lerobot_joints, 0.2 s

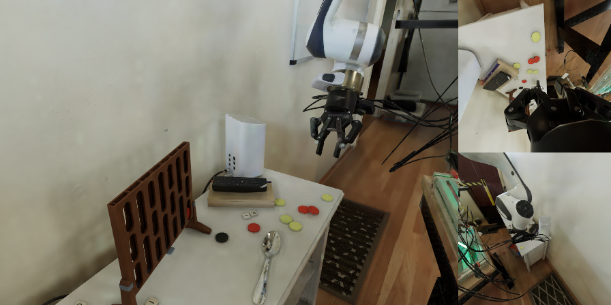R joints -8 25 -36 -135 50 120 -149, 341 -212 170, 9 57 -82, -92 37 16, 46. Camera 327 560 507, 32 -85 -42, -93 -36 0
{"j1.pos": -8.4, "j2.pos": 25.0, "j3.pos": -36.1, "j4.pos": -134.6, "j5.pos": 49.6, "j6.pos": 119.5, "j7.pos": -148.6, "grip.pos": 52}

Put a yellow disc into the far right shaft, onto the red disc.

{"j1.pos": -16.8, "j2.pos": 36.7, "j3.pos": -31.3, "j4.pos": -124.2, "j5.pos": 51.5, "j6.pos": 112.7, "j7.pos": -161.2, "grip.pos": 52}
